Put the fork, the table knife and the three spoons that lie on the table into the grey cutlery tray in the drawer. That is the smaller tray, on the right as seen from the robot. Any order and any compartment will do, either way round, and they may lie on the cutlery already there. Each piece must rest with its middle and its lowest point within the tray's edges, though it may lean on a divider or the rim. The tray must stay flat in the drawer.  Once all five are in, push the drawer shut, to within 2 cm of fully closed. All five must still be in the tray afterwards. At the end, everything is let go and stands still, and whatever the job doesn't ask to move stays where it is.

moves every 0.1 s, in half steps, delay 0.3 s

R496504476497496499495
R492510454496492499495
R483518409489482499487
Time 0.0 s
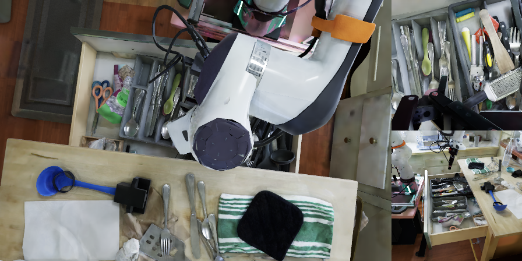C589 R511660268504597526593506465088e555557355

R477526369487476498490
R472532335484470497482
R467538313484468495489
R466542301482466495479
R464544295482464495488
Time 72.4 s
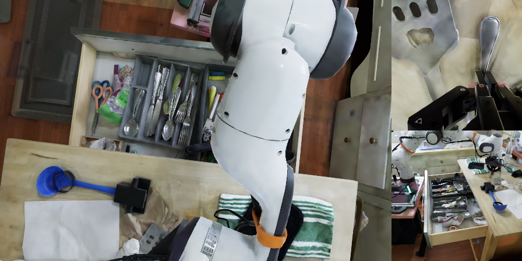C589 R505687167511598487573501568007e533599289

R506410519
R507414523
R509422527
R509442527
R510456526
R510466524
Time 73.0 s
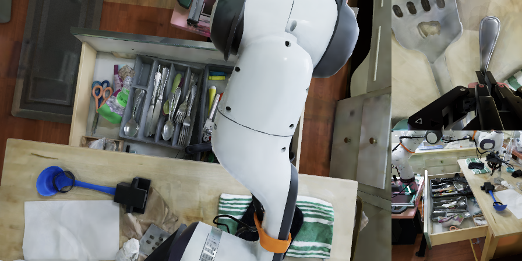C589 R504679166511598486573502569007e533598289

R510470524
R509470522
R509470522
R509472520
R507478517
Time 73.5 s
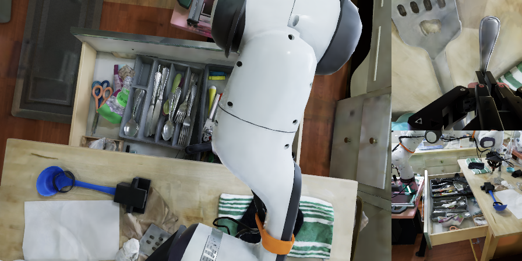C589 R504677167511598486573502569007e533596290

R506488513
R505498509
R503506503
R502508499
R501506496
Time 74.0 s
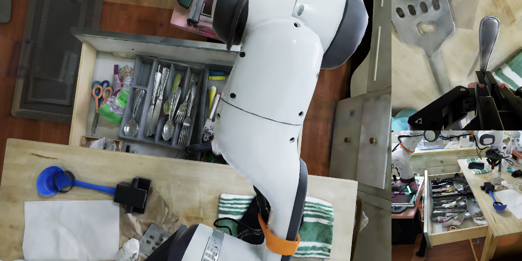C589 R505673169512598487573500569007e534594292

R500502494
R499498492
R498498492
R498498492
R498498492
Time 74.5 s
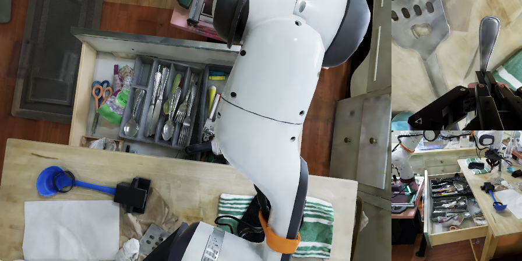C589 R506674171512599488573499568007e534593292

R498500492
R498500494
R499500496
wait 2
R493500519500506500493
R488500542500512500493
R477500587501522502493
R471498631503530501493
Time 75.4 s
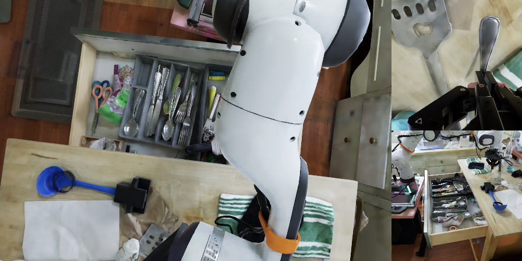C589 R506673170512598487574500568007e534591293

R465492673503538501493
R464488703504544501493
R465488719504548499493
R470490726502548499493
R473492725502548499493
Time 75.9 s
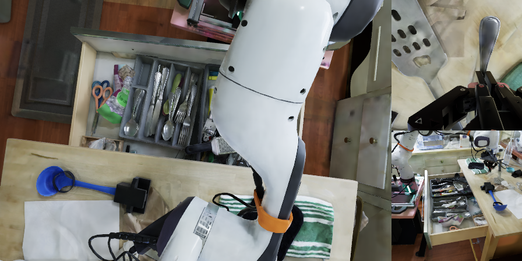C589 R498674185509598484585500553007e535581304

R475494722500548500493
R475492716500550500493
R475492712498550501493
R475494705498550501493
R475498703499550503493
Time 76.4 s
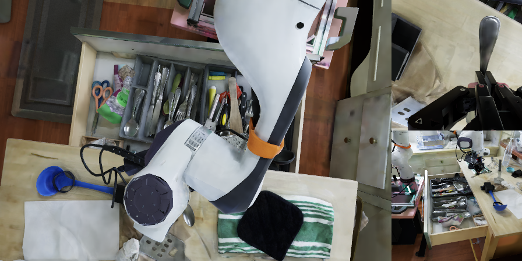C589 R488673220505599484597499525007e541565326

R476518695499552503493
R474540687501554504493
R480580660501540504493
R484614635501526504493
R493648595501512504493
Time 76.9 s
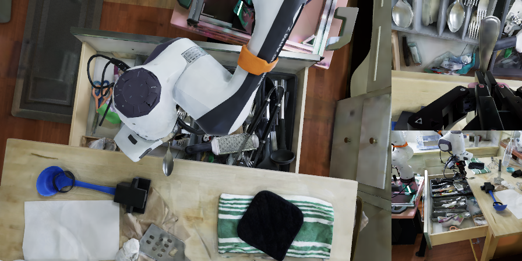C589 R481674254500598482600498491007e547558345

R497668562
R498674532
R494676514504496501493
R490654503505494503493
R490632495505494503493
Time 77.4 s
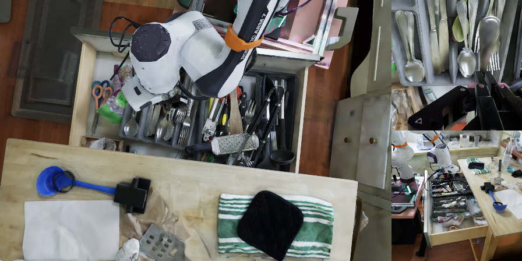C589 R479698273497598481597498478007e545559345

R488600489505494503493
R485576486503494501493
R483554487501494502493
R484540488501494502493
R484528490501494502493
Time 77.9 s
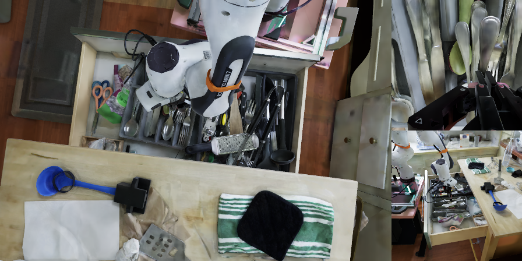C589 R480720275497599483597499477007e535566327

R489522491
R489516493
R491512492
R491510492498496501514
R491508492498496501513
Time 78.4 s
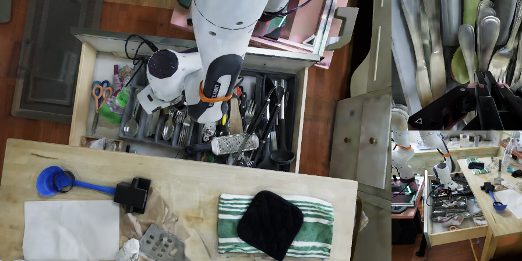C589 R479725274497599484598500478007e530569322

R492508494500494500512
R492508494
R494508496
R495508497
R498504501
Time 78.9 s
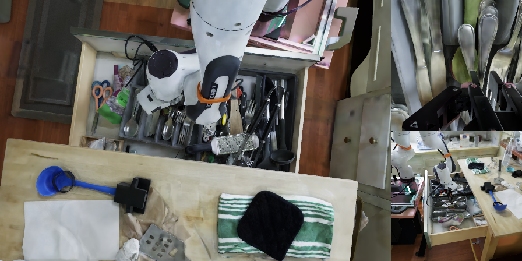C589 R479725273496598483598500479021e530569322

hold
hold
hold
hold
hold
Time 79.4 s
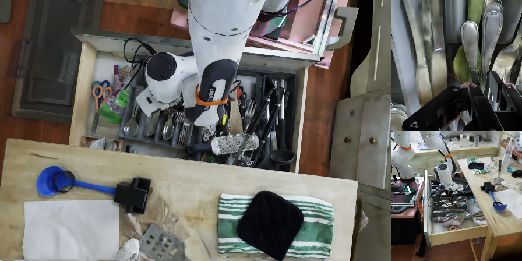C589 R478727273497599483598500480021e529570321

hold
R504498499
R504498499
R504498499
R504498499
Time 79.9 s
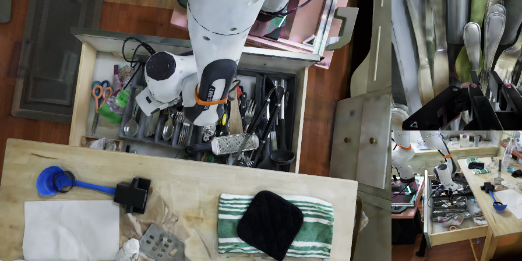C589 R478727273497599483598500481021e529570321

R504498499
R504496499
R502496499
hold
hold
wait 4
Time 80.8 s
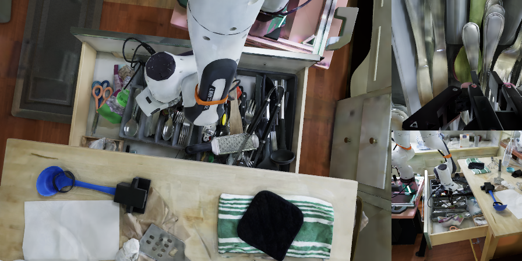C589 R478727273497599483598500481021e529570321

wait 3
R501480504
R500456506
R501412510
R504376513
R507342521
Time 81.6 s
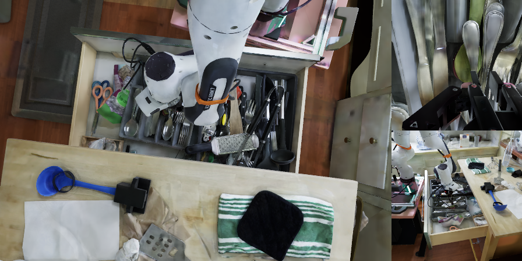C589 R478725273497599484598500481021e531568324

R510320530
R505324561494502500500
R498334591494502500500
R488376628492498502494
R478412654492496502494
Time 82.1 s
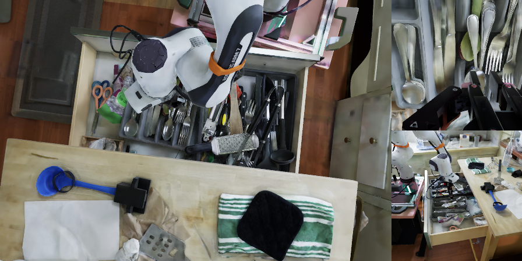C589 R476700276497599485598500481021e542561342

R473452670494494502492
R470476675494492502500
R466488675495490504493
R463494674495490504500
R461498672496490506492
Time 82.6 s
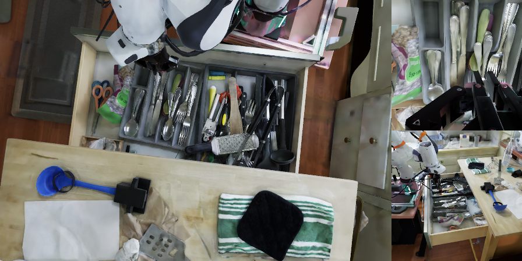C589 R472685300498599483598499481012e556558367

R458500671496490506500
R460532651496490506495
R462562632497490505500
R467602588499492504500
R468634557504494505500
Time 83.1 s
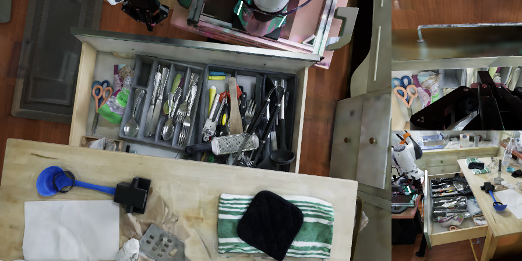C589 R466685333499598480599498484002e562560377

R468658525506496504500
R466670519513496506500
R459662530520496508500e305536178
R450656541525496513500e320566173
R443636546526496515500e347578211
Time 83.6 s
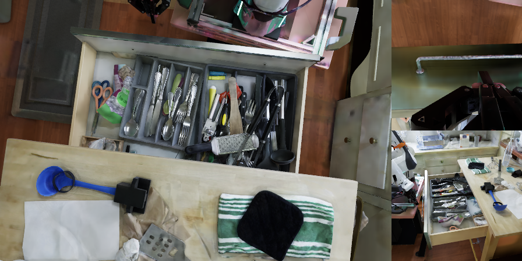C589 R467703342501595470599494486000e550560374

R448626542525494513500e365586256
R461604536521492508500e392580314
R469578535518492503500
R471548533513494502500
R466524526508496506500
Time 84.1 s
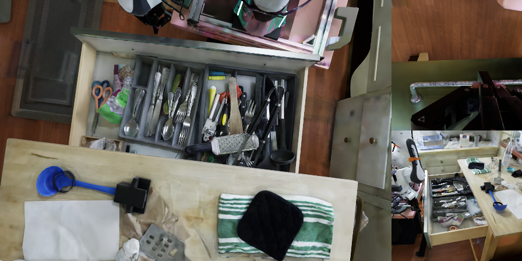C589 R466722342498596474599498485000e530563342

R468510519504498507500
R471506515502498508500
R480506515
R487508512
R496508508
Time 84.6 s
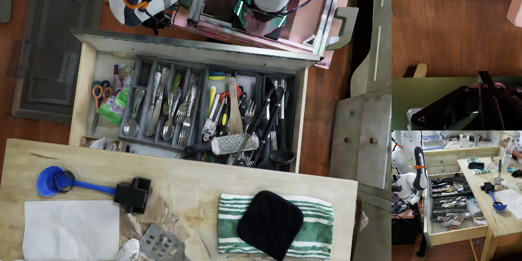C589 R464727344499598478599498487000e523569330

R501506502
hold
hold
hold
R498496501
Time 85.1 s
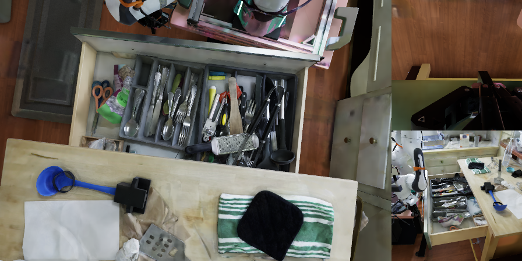C589 R462728346498598479599500488000e521570329

hold
hold
hold
R501496497
R501496497
R501496497
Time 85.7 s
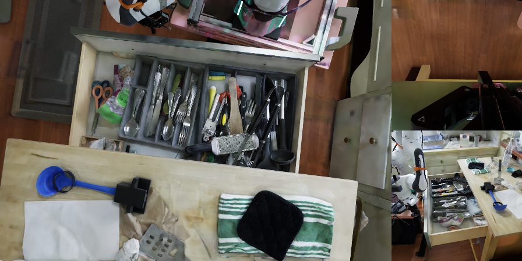C589 R462728346497598480599500489000e521570328

R502496499
R502498499
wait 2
R504498499
R504498499
R502498487
R501498477
R500498468
R499500463
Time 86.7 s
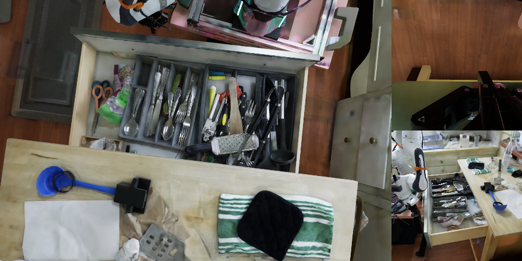C589 R461728346497598480599500488000e522570328

R499502463
R497502463
R493502458
R491502452498500501500
R486502425494500500500
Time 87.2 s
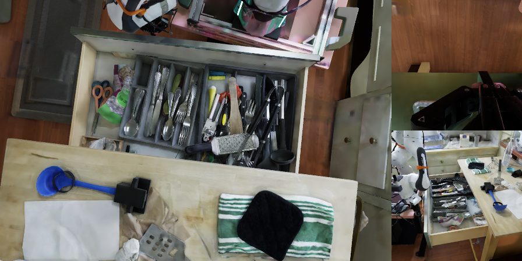C589 R462727341498598479599500488000e523570327

R484504398490500501500
R479504362485498500500
R475504331484498501500
R473506309481496500500
R470506295479496500500
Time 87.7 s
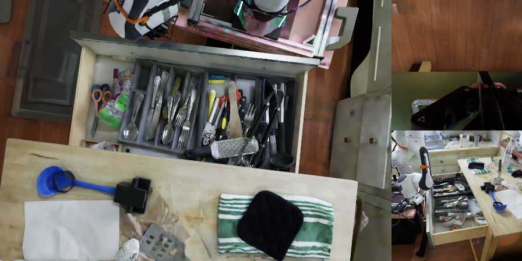C589 R461728334496598479599501486000e524571325

R471508291479496500500
R471508293479496500500
R471510297479498498500
R471512304479498498500e489542445
R471514310479498498500e484546444
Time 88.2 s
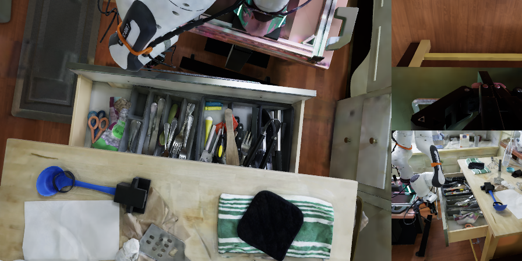C589 R457727305494595470599502487000e526573318

R471516312479498498500
R470518314480498498500
R471520316480498498500
R472520326482498497500
R472520335483498499500
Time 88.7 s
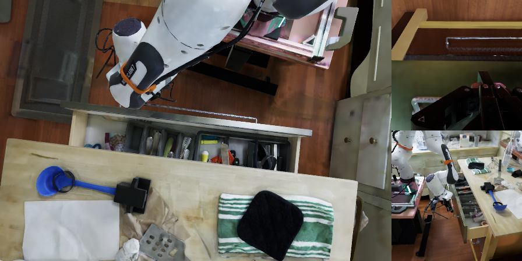C589 R454727274493592460599502487000e527578310

R476522359485498499500
R479522381487498498500
R483522407491498497500
R485522427493498498500
R489524440
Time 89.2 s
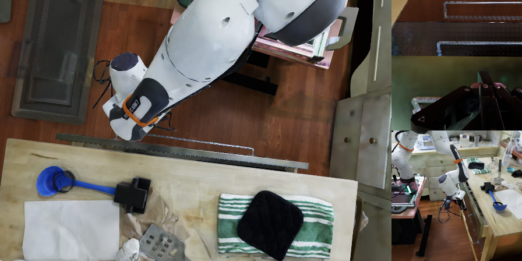C589 R451727251492588454599502487000e526584304

R491526446
R492526450
R495526451
R495524458
R497522465
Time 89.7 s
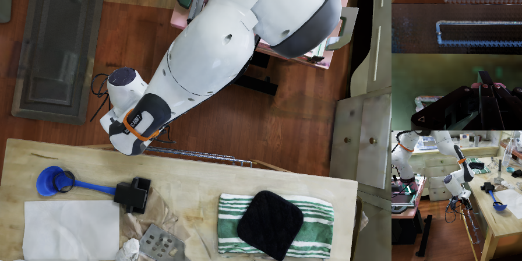C589 R449727241492587451599502486000e526587300

R499522471
R500520475
R499520477
R500520479
R500520479
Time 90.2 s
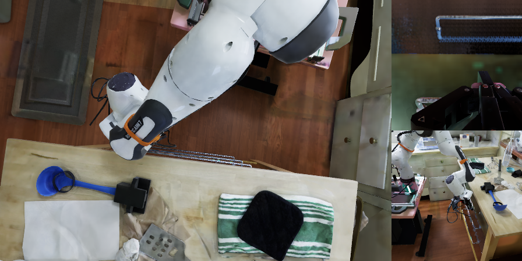C589 R448727238492587451599502486000e526589299

R502516480
R503514482
R501512485
R501508489
R502504493
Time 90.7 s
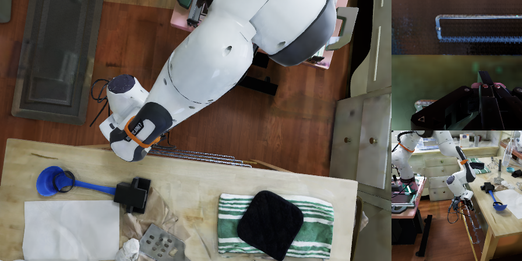C589 R448729237492587451599501486000e526590298

R501502496
R501502496
R501502496
R501500496
R504494520
R508488544
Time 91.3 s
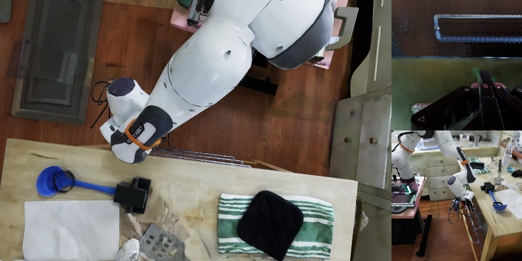C589 R448730236493587451599501487000e525591298

R512460582506498498532
R518434622511498496532
R527406636518498496540
R536386633521500493540
R544398606517500495540
R551420580513502494540
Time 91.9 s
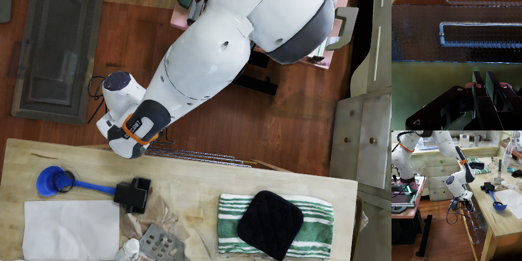C589 R445725245493589455599502488021e526586301

R552456557508502493540
R544484547506502494540
R536500539505500496531
R529506537505500496522
R524506534504500499514
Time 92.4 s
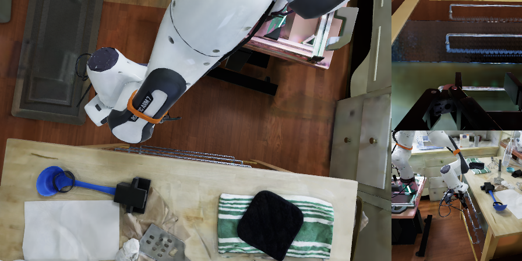C589 R448710255494592461599501488066e531575311

R521502533504500499505
R519500526
R514496517
R507494508
R501494502
